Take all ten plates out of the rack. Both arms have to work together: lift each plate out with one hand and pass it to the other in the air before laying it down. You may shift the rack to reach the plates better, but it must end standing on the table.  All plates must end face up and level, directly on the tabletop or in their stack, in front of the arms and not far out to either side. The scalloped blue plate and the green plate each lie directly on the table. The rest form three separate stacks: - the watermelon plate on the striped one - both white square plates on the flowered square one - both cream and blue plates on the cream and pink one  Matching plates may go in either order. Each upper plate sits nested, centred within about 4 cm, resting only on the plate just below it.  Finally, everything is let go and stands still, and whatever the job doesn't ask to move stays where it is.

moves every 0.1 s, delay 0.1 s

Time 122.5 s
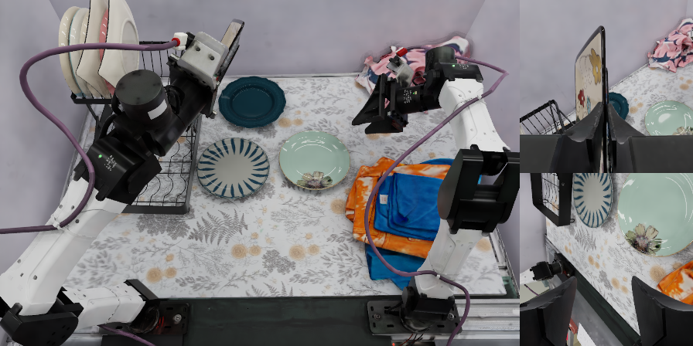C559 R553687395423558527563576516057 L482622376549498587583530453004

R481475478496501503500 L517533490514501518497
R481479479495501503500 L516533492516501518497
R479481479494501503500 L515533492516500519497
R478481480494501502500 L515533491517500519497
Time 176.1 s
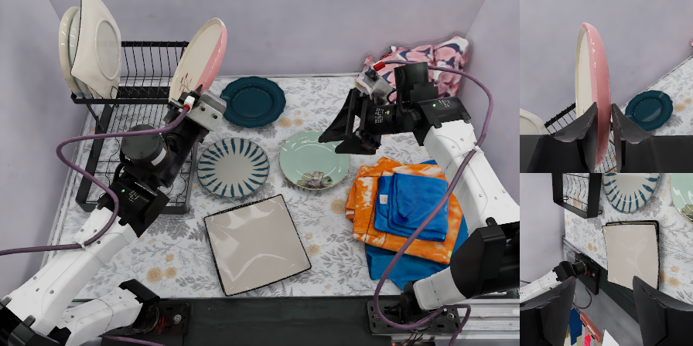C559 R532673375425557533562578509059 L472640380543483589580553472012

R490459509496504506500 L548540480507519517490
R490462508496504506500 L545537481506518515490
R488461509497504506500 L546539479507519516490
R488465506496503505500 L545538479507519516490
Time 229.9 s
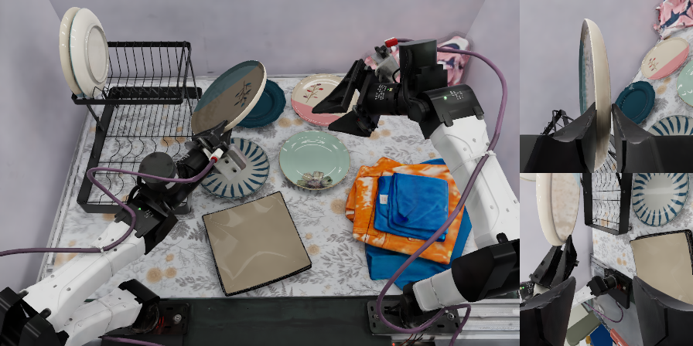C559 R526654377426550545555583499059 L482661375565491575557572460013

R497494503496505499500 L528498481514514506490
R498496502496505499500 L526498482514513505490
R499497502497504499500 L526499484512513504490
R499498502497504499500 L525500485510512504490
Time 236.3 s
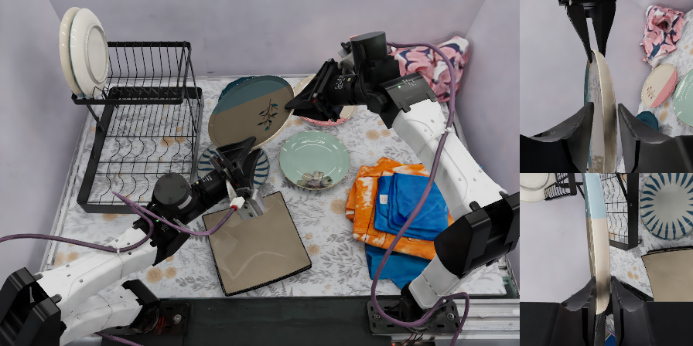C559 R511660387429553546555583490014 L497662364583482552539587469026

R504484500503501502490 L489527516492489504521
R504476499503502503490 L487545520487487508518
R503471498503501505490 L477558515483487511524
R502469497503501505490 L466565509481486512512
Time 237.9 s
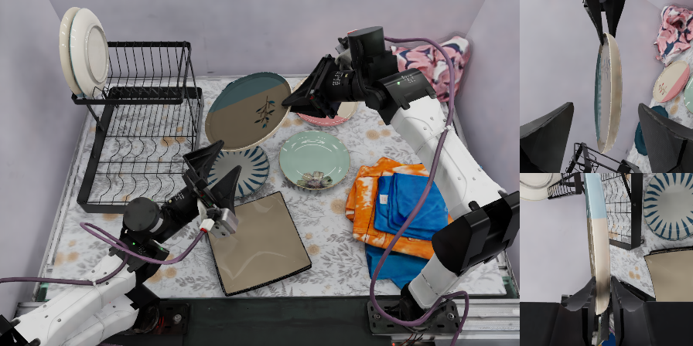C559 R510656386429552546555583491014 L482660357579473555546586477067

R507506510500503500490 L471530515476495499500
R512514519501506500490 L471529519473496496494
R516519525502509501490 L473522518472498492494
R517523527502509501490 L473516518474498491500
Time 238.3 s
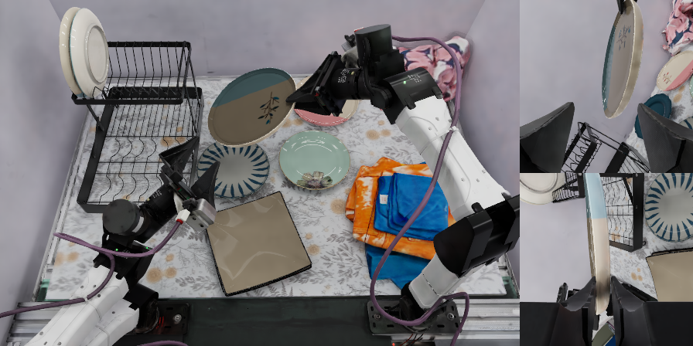C559 R513656388429551549553584490014 L470661361573474563552581472064

R521526533502512501490 L469507519475497489500
R523525537503513501490 L471503518475498487500
R521523536504513501490 L472504518475498487500
R524524539504514501490 L471504519474498485493
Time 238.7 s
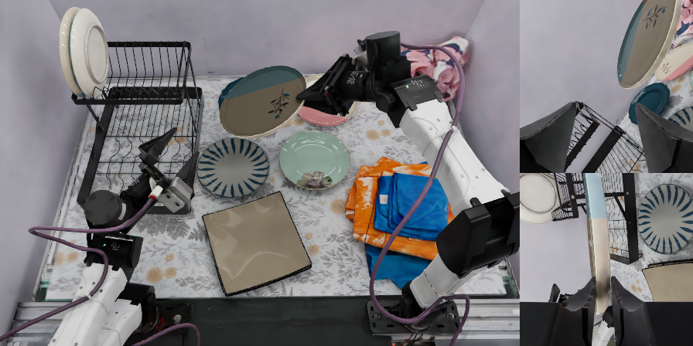C559 R519661395432550555550585485014 L459659366567476570561571466062

R526525541505515501490 L470504519474498484493
R524525540505514501490 L471504518475497485495
R526528543504516501490 L470503518475497484500
R527530545504517500490 L471502517476497483500
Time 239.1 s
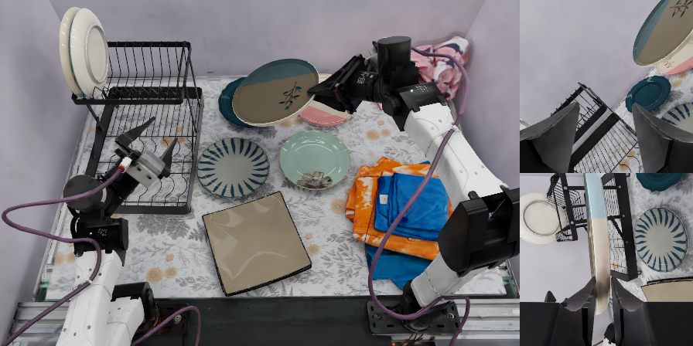C559 R526665403437546563546587482014 L449656372561479576570559460055

R525531543503516500490 L472503516477496484500
R527537546502517500490 L470503518476496482494
R529541549501517500490 L468502518475495481494
R528541546501517500490 L468502518476495482495
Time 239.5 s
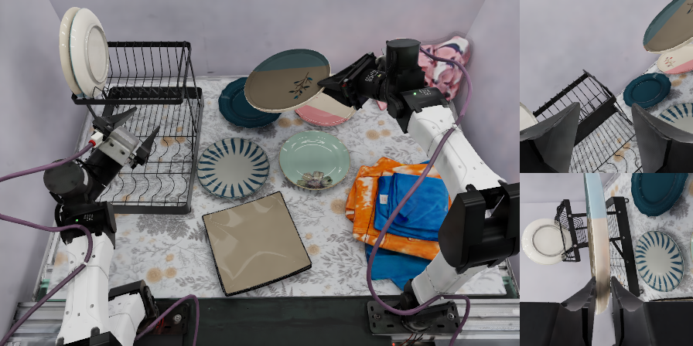C559 R532668411443542571541589480014 L439653377556482581578546457052

R530541547502517500490 L466502519476494481500
R531540547503518500490 L466504519475494479500
R529535544503517500490 L468504516476494480500
R531535545503518500490 L466501517476494480493
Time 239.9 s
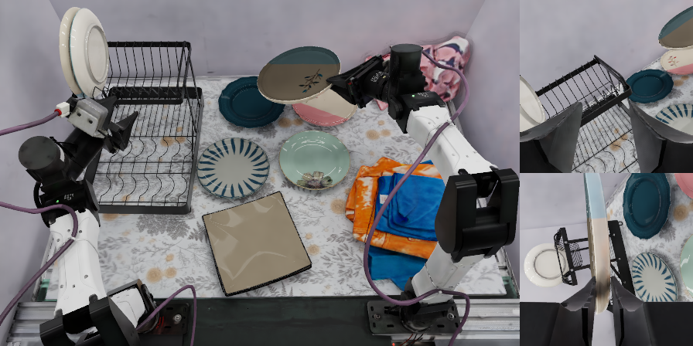C559 R539676420450540577536590476014 L427650384549487586585529456049

R533536545503519500490 L465503517475493479493
R531534542503518500490 L467504516476493479495
R530538540503517500490 L466506516475493478500
R530541538503516499490 L465506516475493478500
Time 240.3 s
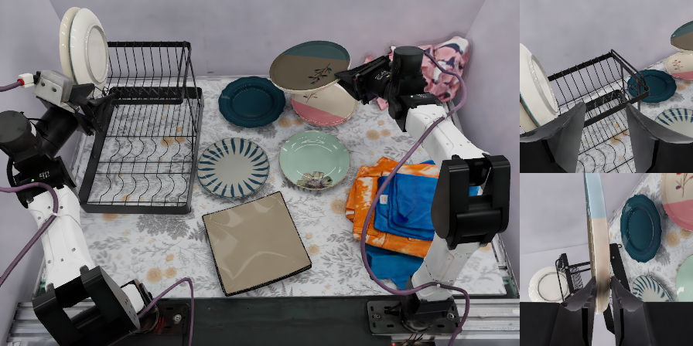C559 R546681429459538582531591473014 L416646390543492590590514458042

R527539534503514499490 L468505515476493479500
R523541529503512498490 L466506515476492478494
R521541524503510498490 L467507514475492477494
R517538520503508498490 L469506512476492478495
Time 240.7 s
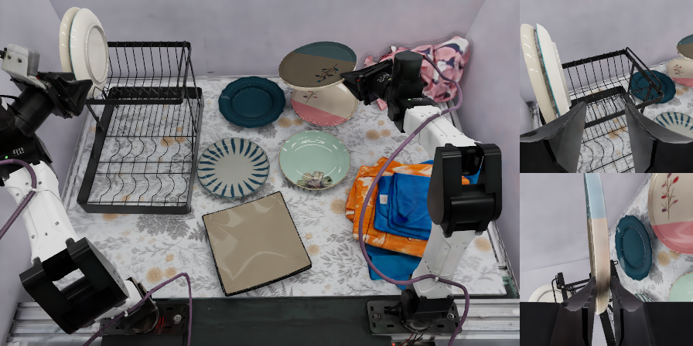C559 R551689436464538585528592471014 L405643397537498593593497463039

R516539519503507498490 L471508514477492479500
R515538518502507498490 L477512512478493480500
R514537516502507498490 L480513511479493481500
R513531513502506498490 L486514506482494484500
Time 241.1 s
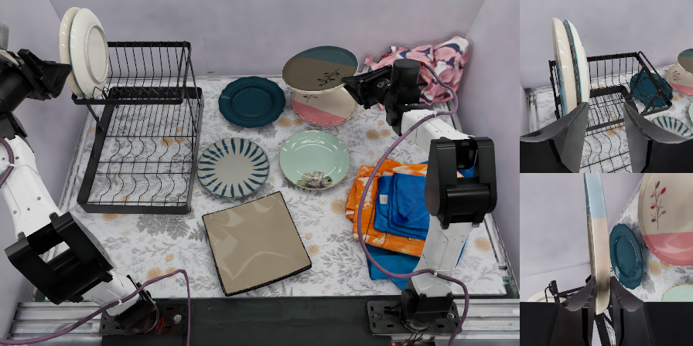C559 R553696439466538586527592471014 L395641403534505594593483468036

R512530512502506497490 L491516505484494487500
R512528511503506497490 L496516505487495489500
R512528511503505497490 L496514507488495491500
R512529510502505497490 L497514508489496491500
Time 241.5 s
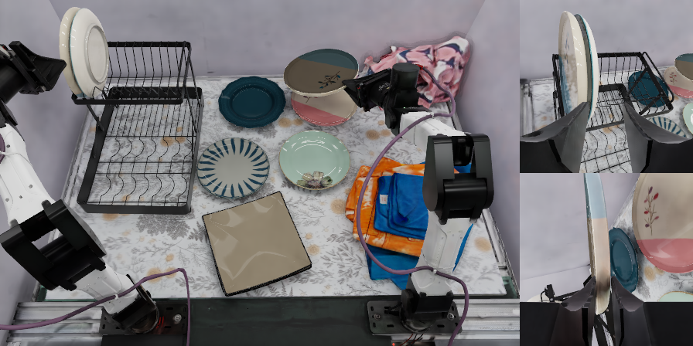C559 R554700441466537586527592471014 L392642406532509594592475471036

R511529510501505497490 L498513508490496492500
R510526508501505497490 L500512505490496492500
R509525508502505497490 L502510504491496493500
R509524508502504497490 L504508506491497494500
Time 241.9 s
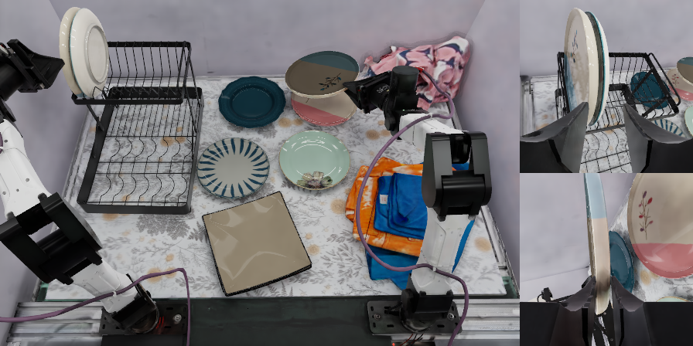C559 R555703442467537587527592471014 L389644409531510595592472473036

R509525508502504497490 L505509507492497494500
R509525507501504497490 L505509505492497494500
R509523506501505497490 L504511502491497494500
R508521505501504497490 L503509500492497494500
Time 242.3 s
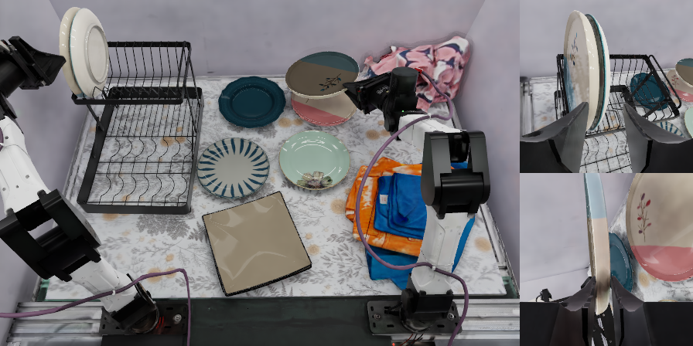C559 R555705442467537587527592471014 L389644411531510594592472473036

R508519505502504497490 L504509500492497495500
R508519505502504497490 L504508499492497495500
R508519505501504497490 L504508499492497495500
R507519504501504497490 L504508499492498495500
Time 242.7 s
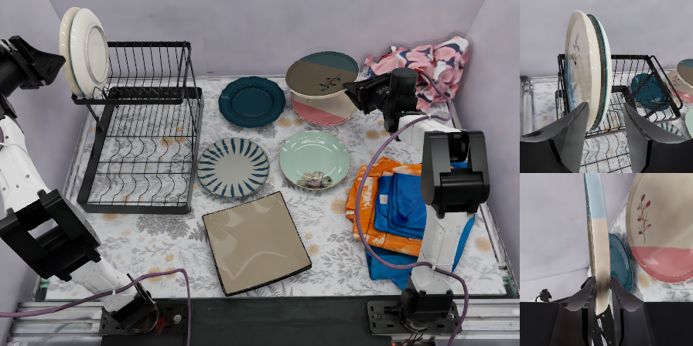C559 R555706443467536587527592472014 L389644411530511595592472474036

R507513504500504497490 L503510498492499495500
R506505503502504498490 L502512497493499495500
R504495504503502498490 L502512497494500495500
R502491503503501499490 L502509497496500496500
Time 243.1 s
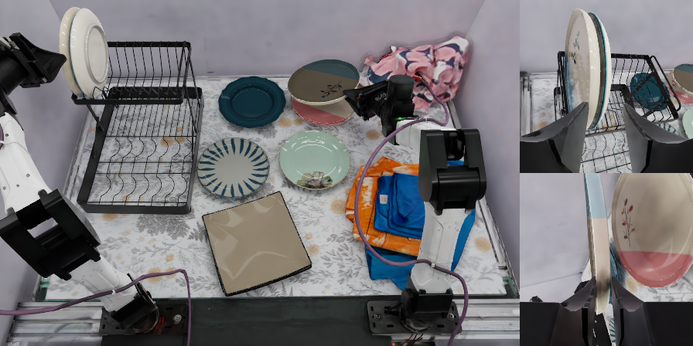C559 R557712443470539587527591469014 L389644411529514595592469477036

R500492502 L502506498497500498500
R499494501 L501504499
R499494501 L501503499
R499494500
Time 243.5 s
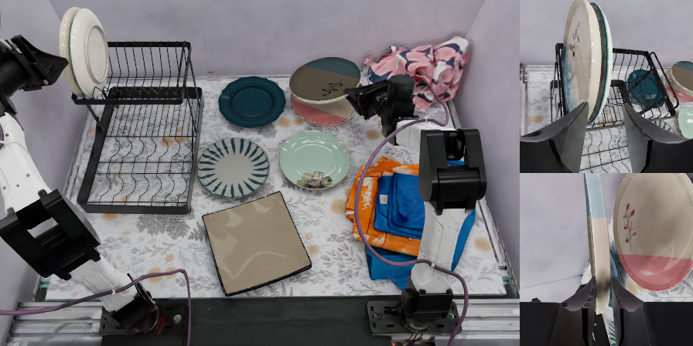C559 R558711443471537588528591470014 L390646411529516594591465478036

R499494501
R499494500
R499494500
R499495500
R499495501
R499495501
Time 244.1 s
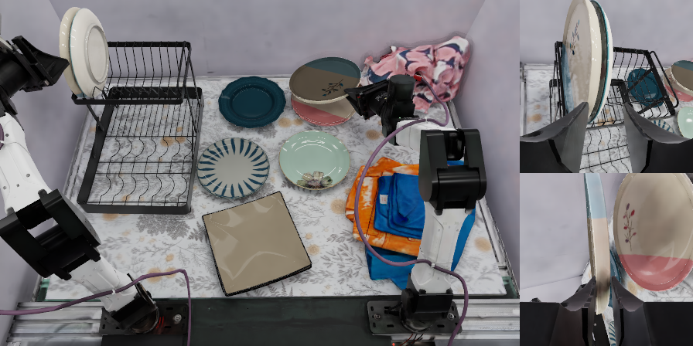C559 R558711443471537588528591470014 L390647411529517594591465478036

R499495501 L500497500
R499495500 L500497500
R499497500 L500497500
R499498499 L500497500
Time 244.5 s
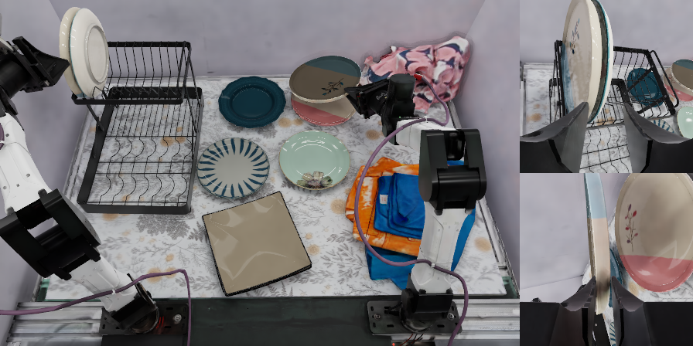C559 R558711444471537588528591471014 L390647411529517594591465479036

R499498499 L500497500
R499497499 L500497500
R499497500 L500497500
R499497500 L500498500
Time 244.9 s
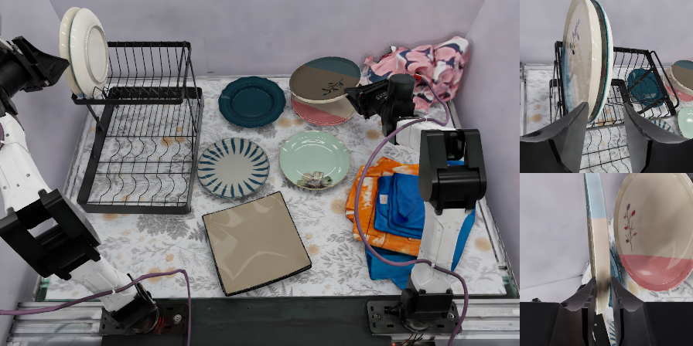C559 R558711443471538588528591470014 L390647411529517594591465478036

R499497500 L500498500
R499497500 L500498500
R499497500
R499497500
R499497500 L505498502
R499497500 L508498504
R499497500 L509498505
R500497500 L508498505
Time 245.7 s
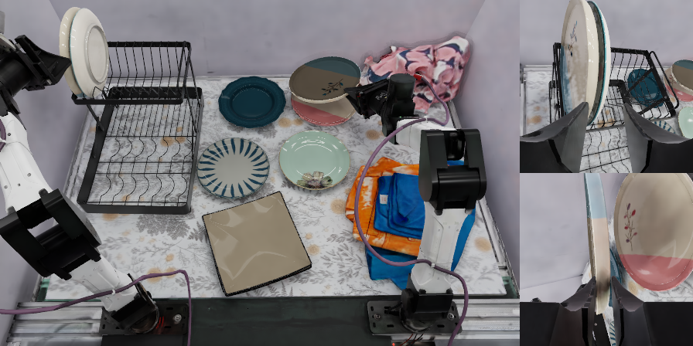C559 R558711443471538588528591470014 L392647412529516594591466478036

R500497500 L505498505
R500498500 L504499506
L504499506
L502499506
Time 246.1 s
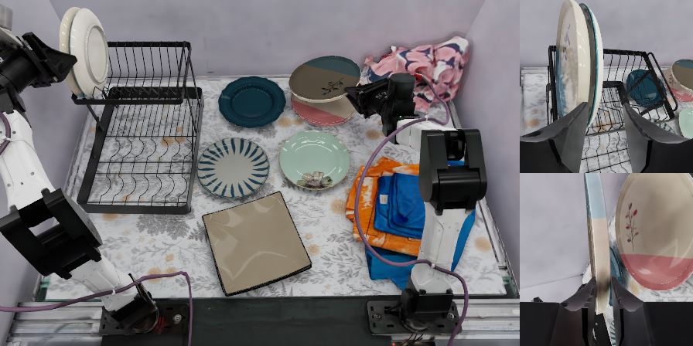C559 R557710443471537588528591471014 L394646413529516594592467477036

L500500506
L499500505
L498500504
L498500504
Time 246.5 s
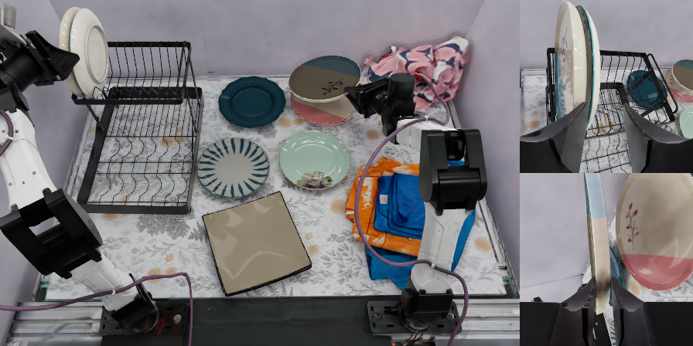C559 R557710443471537588528591471014 L395646414529516594592468477036

L498500503
L498500503
L498500503
L498500503
L499500503
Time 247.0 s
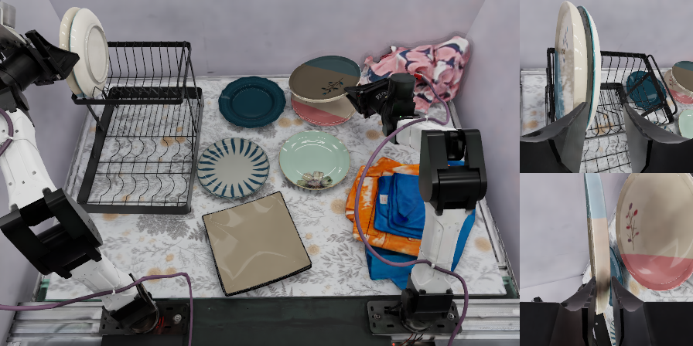C559 R557710443471537588528591471014 L395646414529516594592467478036

L499500502
hold
hold
hold
